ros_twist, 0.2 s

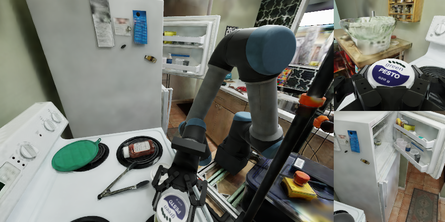R -126 586 183, -55 80 -26, 82 57 0, 71. Camera -249 710 531, 72 -54 -45, -57 -82 6

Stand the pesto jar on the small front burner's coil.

twist: {linear: {x: 0.003, y: -0.001, z: -0.009}, angular: {x: 0.06, y: 0.03, z: 0.00}}
gripper: {position: 0.031}
